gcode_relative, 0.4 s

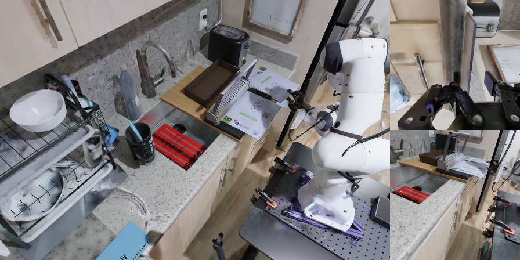R 334 -484 162, 90 -44 2, -3 0 100, 46. Camera 157 654 1074, 38 -52 -77, -81 -59 0

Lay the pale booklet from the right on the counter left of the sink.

G91 G1 X12.6 Y-6.3 Z-0.2 A0.1 B0.1 C0.1 S45.0
